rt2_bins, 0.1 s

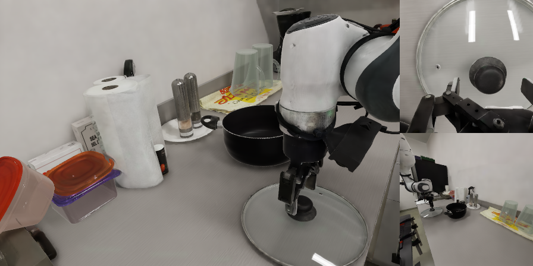R 391 168 56, 0 0 -100, 6 100 0, 84. Camera 248 590 436, 61 -66 -44, -77 -63 -13

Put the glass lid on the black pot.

0 128 128 127 128 128 128 0
